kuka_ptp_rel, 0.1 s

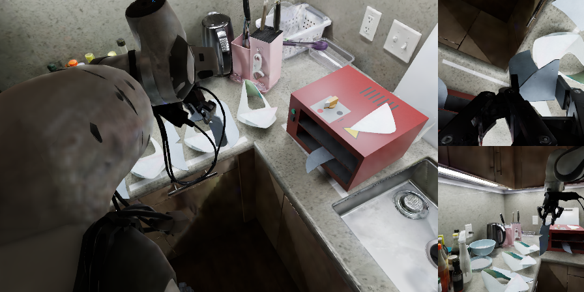R joints 13 -16 -14 -133 -12 129 42, 515 -27 310, 19 -10 -98, 56 83 3, 43. Camera -11 -174 862, 60 13 -79, 8 -99 -10

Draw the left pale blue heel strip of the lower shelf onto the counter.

PTP_REL {A1 0.86, A2 -0.43, A3 0.67, A4 -0.40, A5 0.50, A6 -0.13, A7 -0.41}
GRIP(4.3)
